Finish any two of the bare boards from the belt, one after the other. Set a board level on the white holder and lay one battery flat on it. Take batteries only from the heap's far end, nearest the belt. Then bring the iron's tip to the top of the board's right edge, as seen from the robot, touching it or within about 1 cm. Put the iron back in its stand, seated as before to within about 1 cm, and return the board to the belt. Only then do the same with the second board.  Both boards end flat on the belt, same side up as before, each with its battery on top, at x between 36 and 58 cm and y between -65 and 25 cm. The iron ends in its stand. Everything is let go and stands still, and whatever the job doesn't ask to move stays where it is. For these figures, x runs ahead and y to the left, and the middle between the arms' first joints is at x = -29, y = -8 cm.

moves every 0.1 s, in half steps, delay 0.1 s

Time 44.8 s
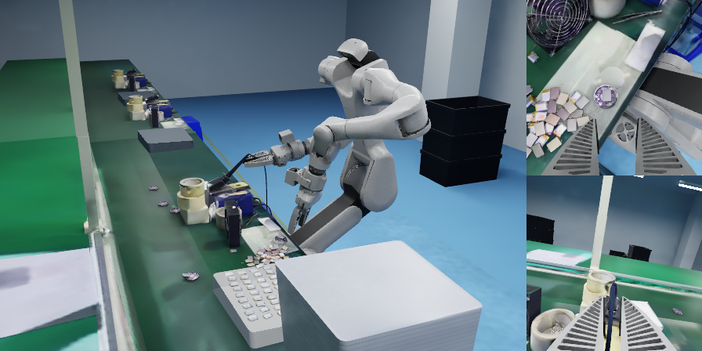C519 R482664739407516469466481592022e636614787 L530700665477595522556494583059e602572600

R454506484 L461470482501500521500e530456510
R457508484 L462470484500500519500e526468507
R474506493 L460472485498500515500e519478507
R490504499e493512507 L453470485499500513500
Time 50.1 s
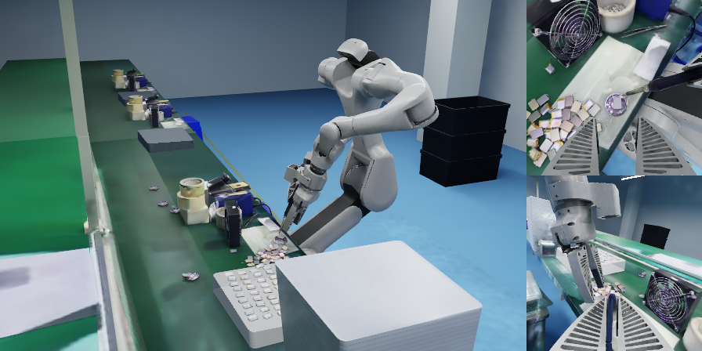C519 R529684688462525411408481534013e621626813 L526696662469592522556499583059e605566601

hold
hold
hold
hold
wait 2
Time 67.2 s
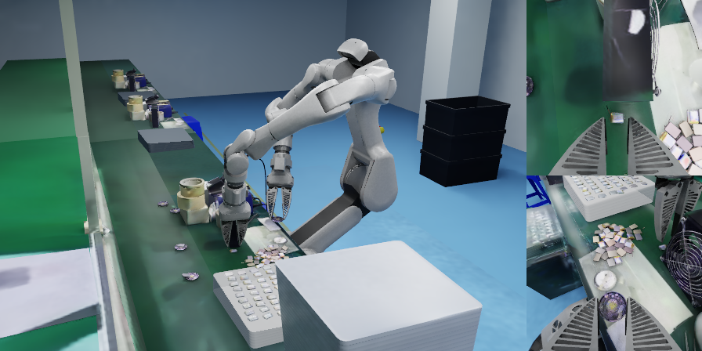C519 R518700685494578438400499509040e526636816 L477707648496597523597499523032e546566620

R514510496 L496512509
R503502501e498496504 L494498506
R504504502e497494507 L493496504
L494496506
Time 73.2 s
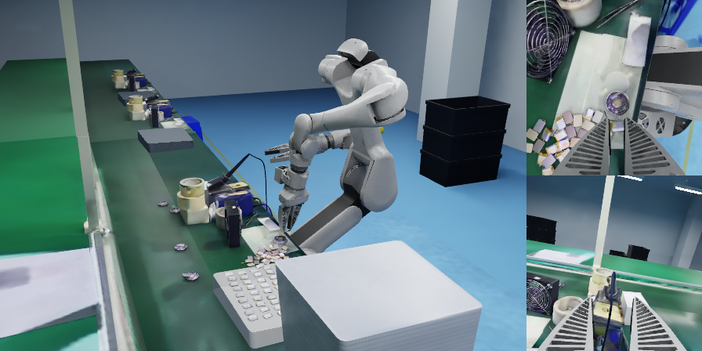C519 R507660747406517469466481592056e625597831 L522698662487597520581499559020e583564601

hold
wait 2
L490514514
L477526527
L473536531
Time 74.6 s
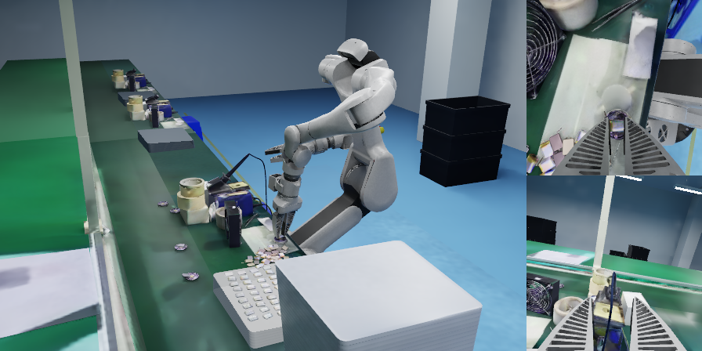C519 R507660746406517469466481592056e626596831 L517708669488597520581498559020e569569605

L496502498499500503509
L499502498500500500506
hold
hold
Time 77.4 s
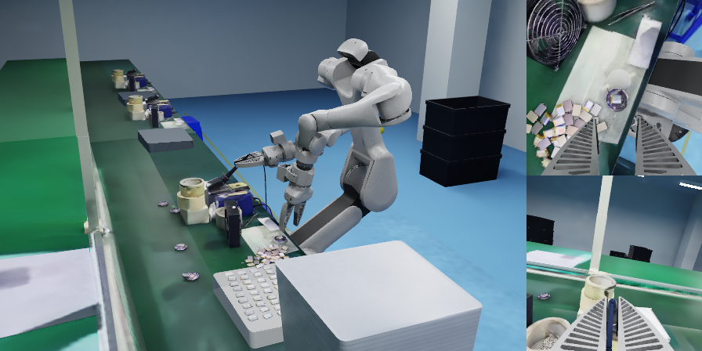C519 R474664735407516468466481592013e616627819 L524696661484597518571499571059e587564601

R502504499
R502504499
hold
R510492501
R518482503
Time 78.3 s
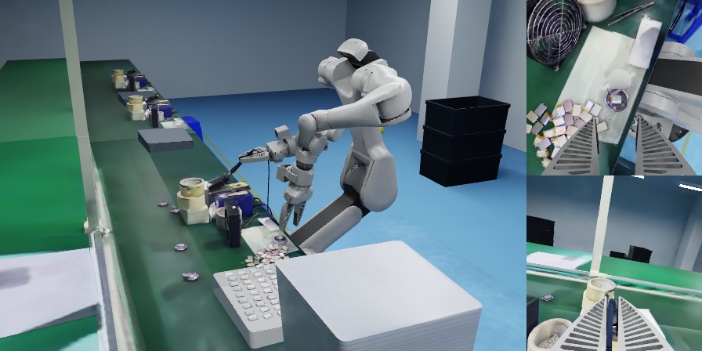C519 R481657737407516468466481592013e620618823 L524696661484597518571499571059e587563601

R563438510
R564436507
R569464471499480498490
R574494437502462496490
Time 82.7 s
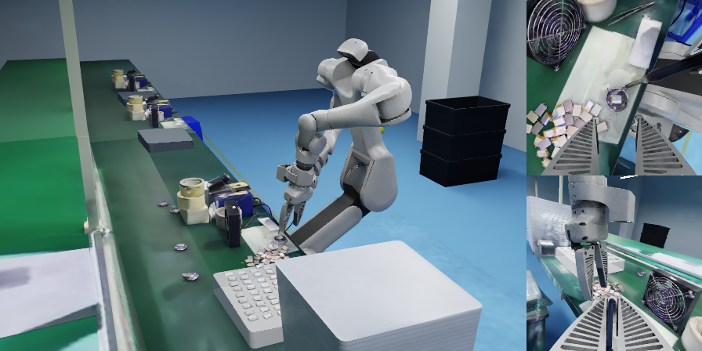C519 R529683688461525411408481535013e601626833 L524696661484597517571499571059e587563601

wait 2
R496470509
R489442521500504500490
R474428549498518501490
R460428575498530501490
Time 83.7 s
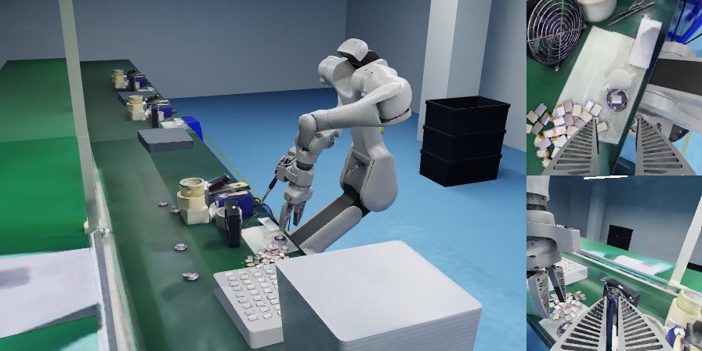C519 R515661708437522426422480560013e612608838 L524696661484597517571499571059e587563601

R443436593497544502490e572442464
R434442598496548500490
R434454594496548500490
R435466588498548501490
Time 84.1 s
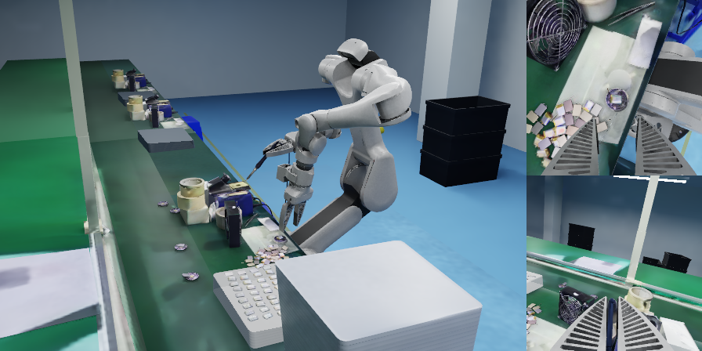C519 R501648729415518451448481583013e625599831 L524696661484597517571499571059e587563601

R442488562498536501490
R446500541499526503490
R455516519501512502490e509548459
R461526506e500548467
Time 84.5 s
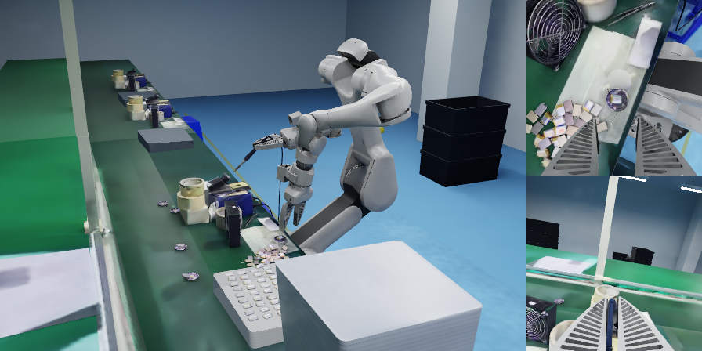C519 R491647738407517468465482592013e630603823 L524696661484597517571499571059e587563601

R477520500
R490506499
hold
hold
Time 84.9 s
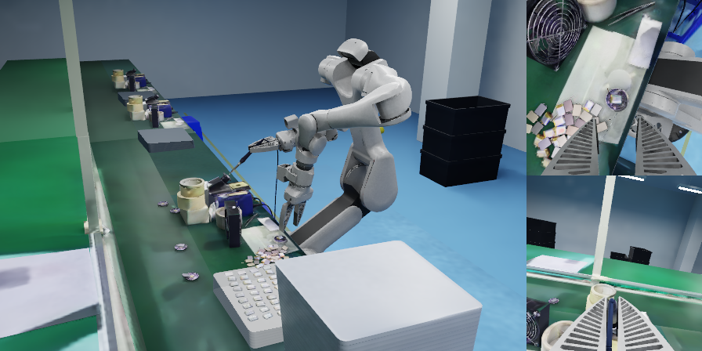C519 R488649738407517468465481592013e630607820 L524696661484597517571499571059e587563601

hold
hold
hold
hold
hold
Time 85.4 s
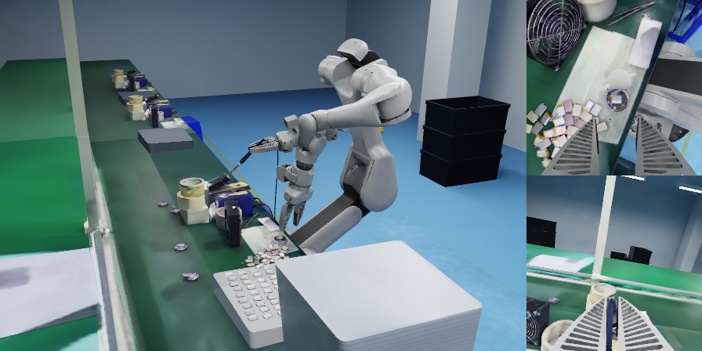C519 R488649738407517468465481592013e629608819 L524696661484597517571499571059e587563601

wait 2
R491510501
R483518499
R476528499
R473530498
R471530499
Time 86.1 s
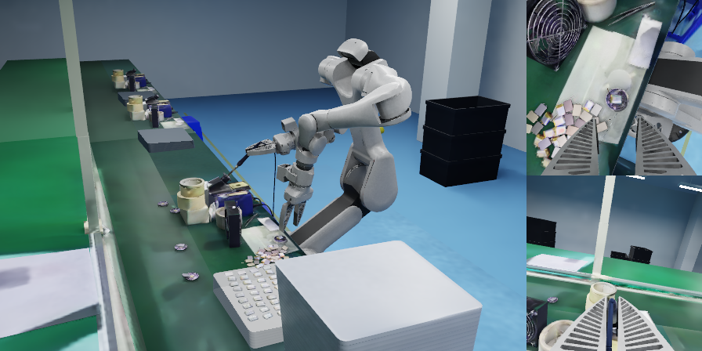C519 R485653737407517468465482592013e628612818 L524696661484597517571499571059e587563601

R470530498
R469532496
R467532497
R471530499
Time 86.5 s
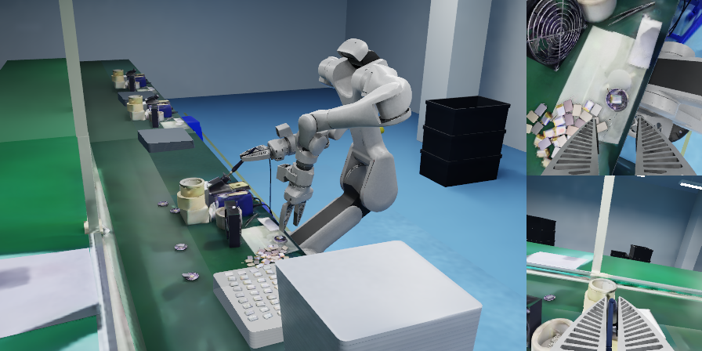C519 R479658736407517468465481592013e625619816 L524696661484597517571499571059e587563601

R473528498
R477524498
R480522498
R488516500
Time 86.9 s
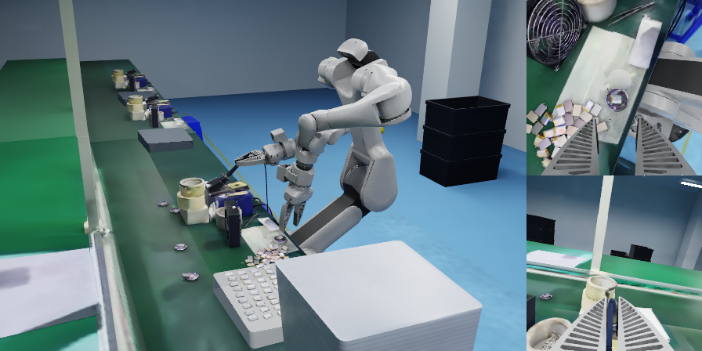C519 R474663735407517468465481592013e621625813 L524696661484597517571499571059e587563601

R497510502e503504489
R499506503e505500492
R500504504
R502504503
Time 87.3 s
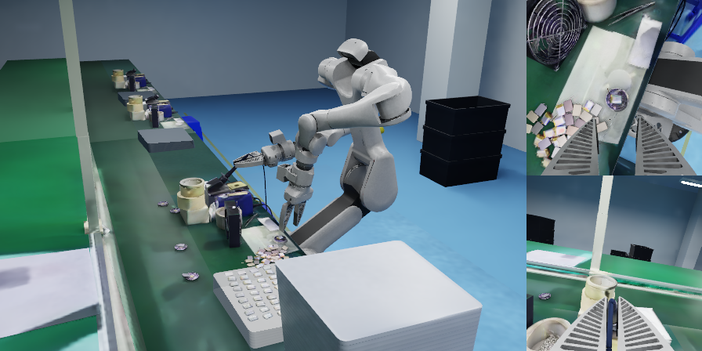C519 R473664735407517468465482592013e621626812 L524696661484597517571499571059e587563601

R502504503
R502504503
R501504502
hold
hold
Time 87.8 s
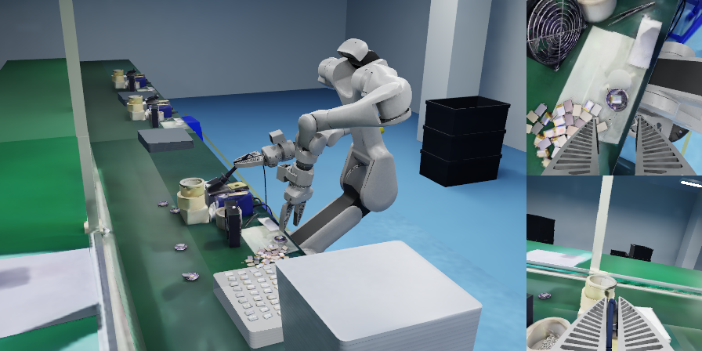C519 R474664735407517468465481592013e621626812 L524696661484597517571499571059e587564601

hold
R500502500499502498524 L485516514506490506500
R500502500499502498524 L470534528510480512500
R523498507500500500529 L471550540515474512500
R545490515500500500511 L473556543515474512500
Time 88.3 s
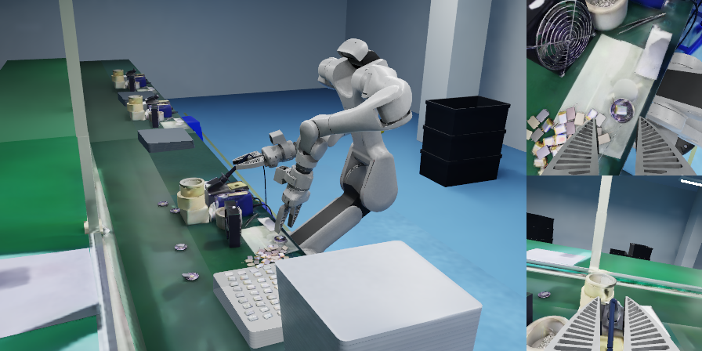C519 R475665736407518469465481592039e623623813 L517701665474594520563501578059e586568600

R570484522500500500521 L486550530510482508500
R584480525498500501517 L502544518506492501500
R604480529497500499510 L504528507
R617480535 L504518502
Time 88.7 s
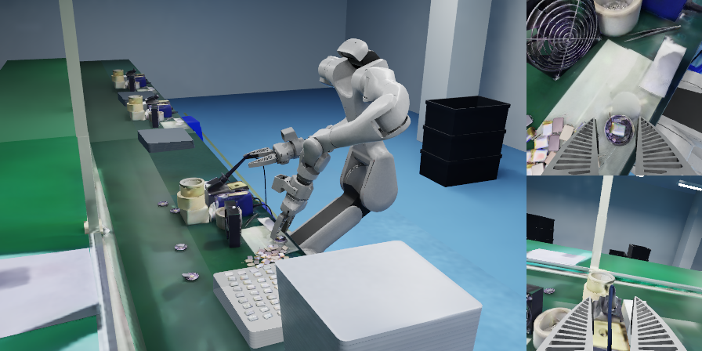C519 R487662741406517469466481592058e628612817 L515708669469592522556499583059e584573600

R604486529 L503512501
R585490522 L502508499
R545494512 L502506499500500500487
R518498503 L502504499500500500487
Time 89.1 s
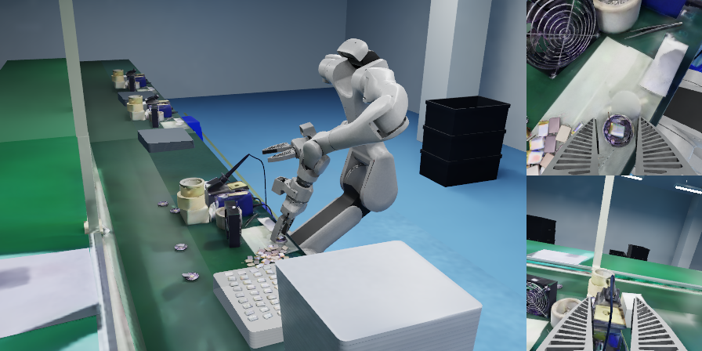C519 R505659746407517469466481592059e633595822 L515709669469592522556499583056e583574601

R502496499 L504504500502500499493e496492500
R502496499 L504502500e496492500
R501496497 L493496500
R501496497 L498500501
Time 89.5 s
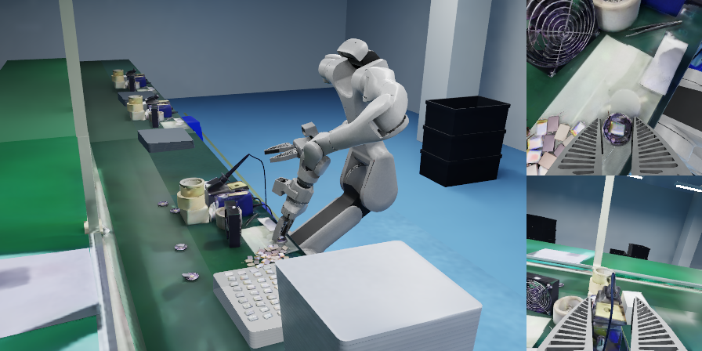C519 R506659747407518469466481592059e633593823 L515710669469592523556499583045e582573601

R499496498 L506502501
L504502500500498500489
L502500499500500500489
L500498500500500500494
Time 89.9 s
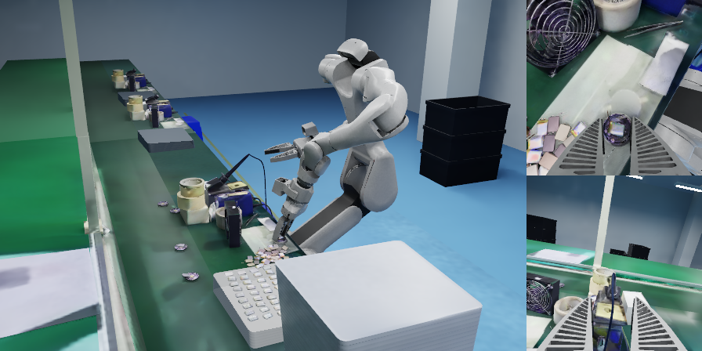C519 R506659746407518469466481592059e633593823 L515710669469592523556499583040e582573601

L500500500500500500495
L502502499500500500495
L500500500500500500505
hold
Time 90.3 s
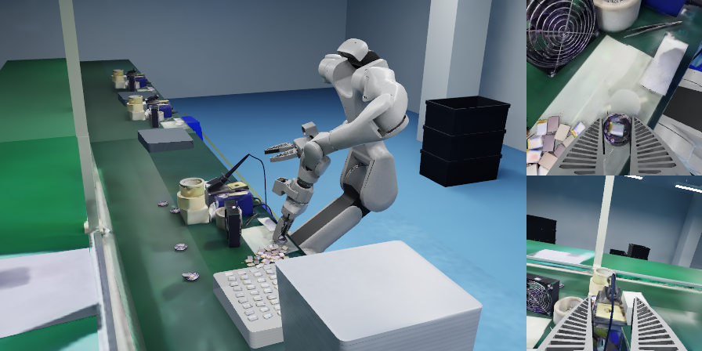C519 R506659746407518469466482592059e633593823 L516710669469592523556499583040e583573601

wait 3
L497472499
L496442498
L478416488500494500500
L462404477500488500500
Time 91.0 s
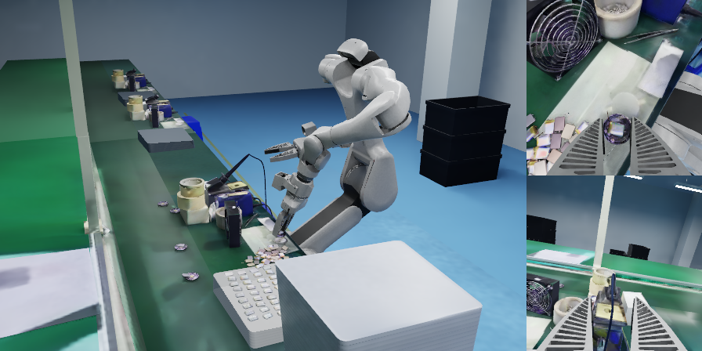C519 R506659746407518469466482592059e633593823 L515701668469592523554498584040e586568600

L442396463499484503500
L436394458497482502500
L422402447497478502500
L413410444497478502500
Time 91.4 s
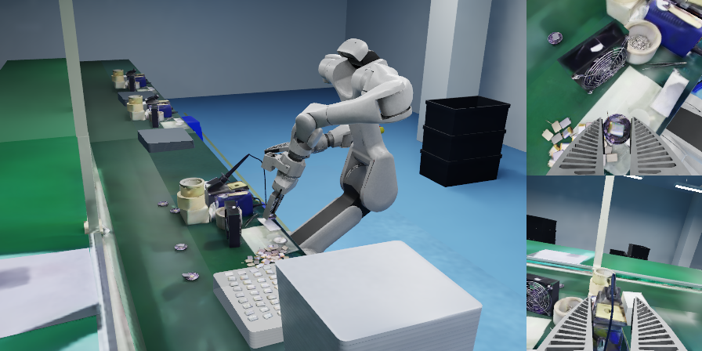C519 R506659746407518469466482592059e633593823 L503681661466592518543498590040e587559602

L399432441498476501500
L389452440498474501500
L385476440498474501500
L382490444498474501500e422502523
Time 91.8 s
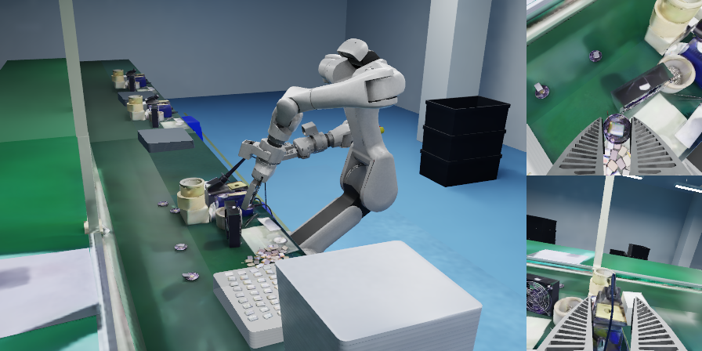C519 R506659746407518469466482592059e633593823 L485671650463592512528499596040e579552605

L384512447500474500500e417520526
L399540452501476494500
L404566464501480497500
L406580474502484499500
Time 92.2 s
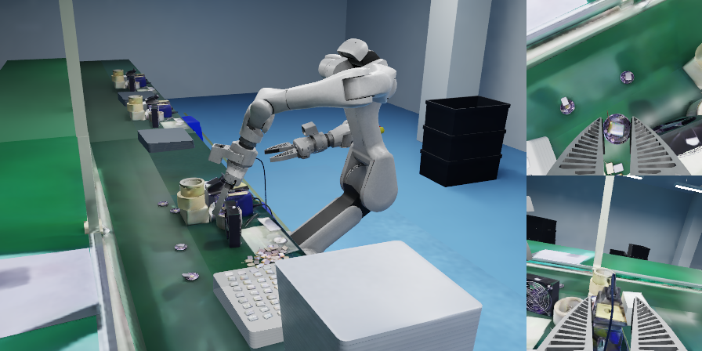C519 R506659746407518469466482592059e633593823 L458674637461592504508499600040e561556612

L421602483501490497500
L428610486499492498500e421582547
L436612493501494497500e430588551
L452622495502494496500
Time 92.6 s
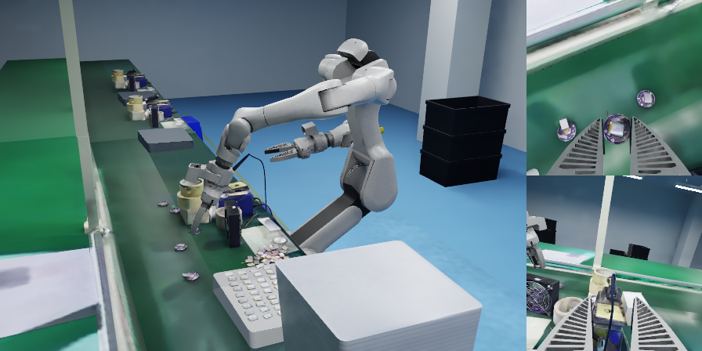C519 R506659746407518469466482592059e633593823 L443689633460591501502500600040e547565620

L471598499
L482568504
L494550501501498497500
L501544502
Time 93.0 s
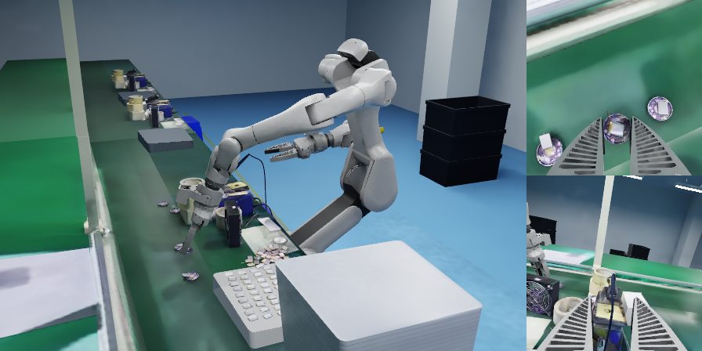C519 R506659746407518469466482592059e633593823 L436706632461592501499499600040e538576629

L504532502
L506522501
L503512501
L504510500
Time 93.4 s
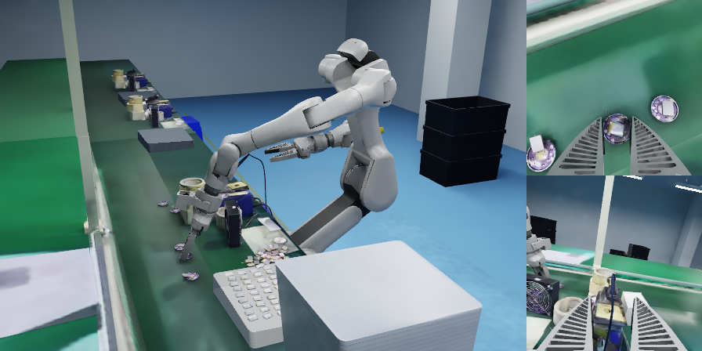C519 R506659746407518469466482592059e633593823 L436710632461592501499498600040e536579631

L504508500500500500519
L504508500500500500519
L506508501499502498513
L506506501
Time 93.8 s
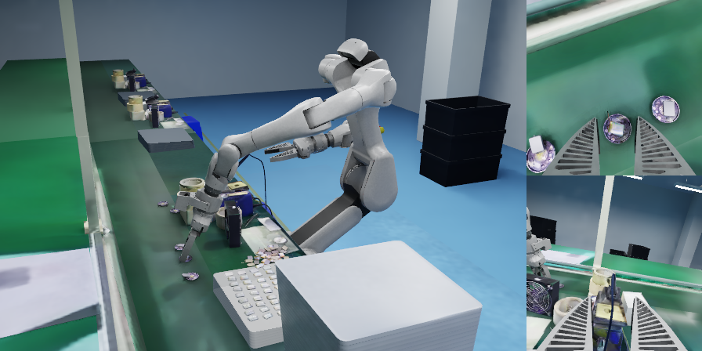C519 R506659746407518469466482592059e633593823 L436710632461592501499499600057e536579631

L506504501
L504504500
L504504500
hold
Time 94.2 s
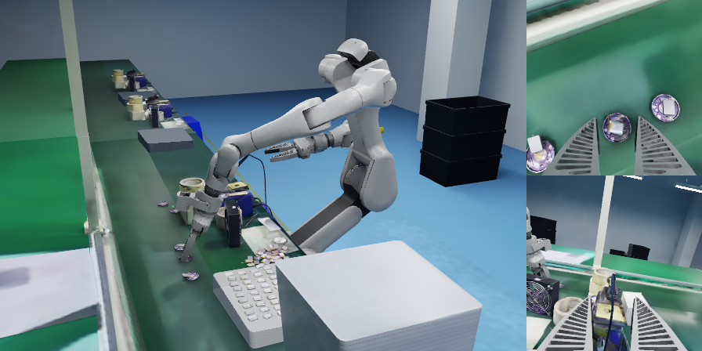C519 R506659746407518469466482592059e633593823 L436710632461592501499499600057e536579631

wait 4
L500478500
L502454499
L509428499
L519418500
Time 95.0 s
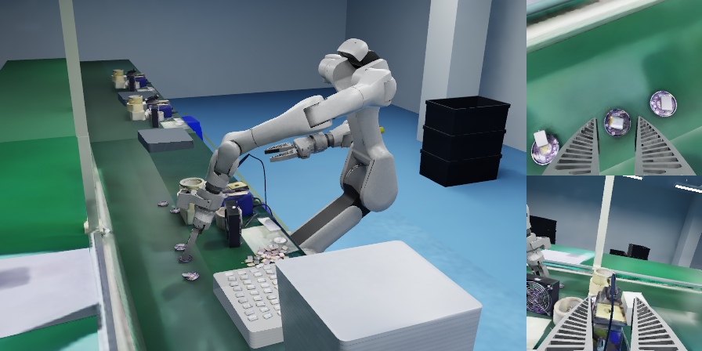C519 R506659746407518469466482592059e633593823 L438706632462593500500500600057e538577629

L521426499
L517436497
L508460497e525488475
L498480501e513500487
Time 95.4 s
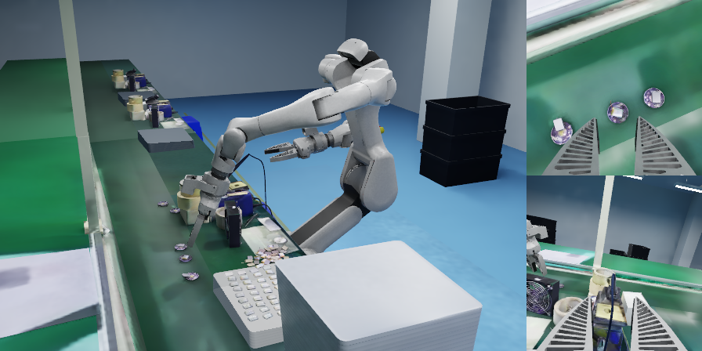C519 R506659746407518469466482592059e633593823 L442694632462592501500499600057e544570622

hold
hold
hold
hold
